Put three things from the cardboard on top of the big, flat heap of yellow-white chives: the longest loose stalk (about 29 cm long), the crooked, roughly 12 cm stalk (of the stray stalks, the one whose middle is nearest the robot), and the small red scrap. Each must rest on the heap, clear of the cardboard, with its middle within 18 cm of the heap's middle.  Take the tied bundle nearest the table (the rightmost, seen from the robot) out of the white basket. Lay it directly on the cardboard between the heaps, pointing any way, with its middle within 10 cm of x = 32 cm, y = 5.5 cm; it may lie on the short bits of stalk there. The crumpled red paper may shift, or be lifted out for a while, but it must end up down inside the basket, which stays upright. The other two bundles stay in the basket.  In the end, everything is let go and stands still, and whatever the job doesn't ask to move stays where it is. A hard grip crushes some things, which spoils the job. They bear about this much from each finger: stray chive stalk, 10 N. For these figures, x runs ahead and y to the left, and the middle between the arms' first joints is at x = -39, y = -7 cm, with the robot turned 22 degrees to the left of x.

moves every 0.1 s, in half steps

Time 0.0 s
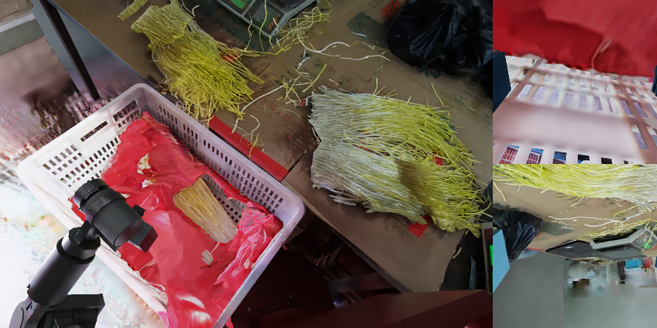C564 R666622320481563576403498477075e724595220 L455692287500600499588499452074e430652243

R497500500498500501500e498496501
R490502500495504507500e494484502 L496500498
R476498502490508516500e485466504 L496500498
R463494504484512525500e478450507
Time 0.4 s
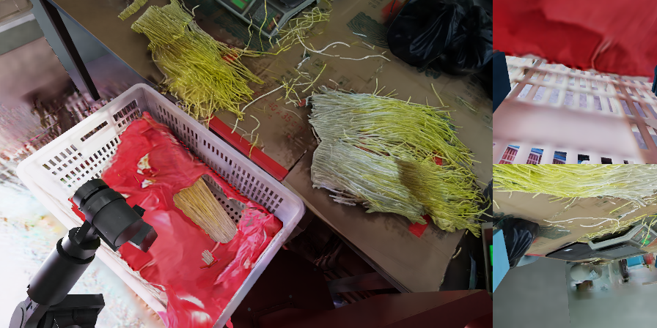C564 R662621321477564573403487482075e722590221 L455692287500600499588499452074e430651243

R453492509481516531500e470438514
R442488513476518534500e462426523
R427486520473522540500e454418532
R416488529471526544500e445414544
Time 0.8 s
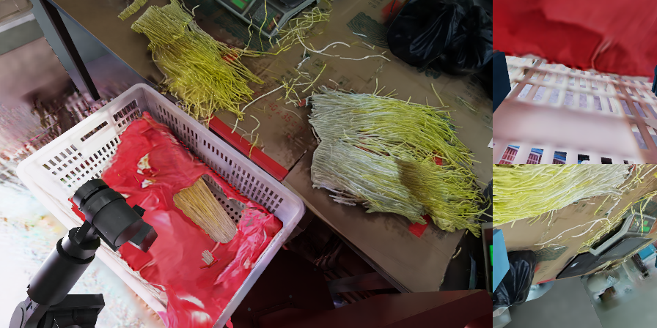C564 R647616325468568566410456502074e713575227 L455692287500600499588499452074e430651243

R406490536469528545500e438416557
R397492544467532545500e431420570
R387500551462532546500e424426584
R380510555461532547500e420438592
